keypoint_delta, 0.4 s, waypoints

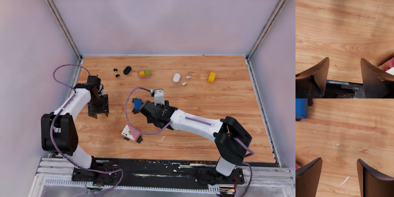R 4 860 414, -5 73 68, 99 -3 10, 61. L -296 890 438, -3 99 15, 99 1 14, 53. Camera 973, -5 86 51, 100 5 0

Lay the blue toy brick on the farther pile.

R516491484489493505498498505 L500500500496500500505500501
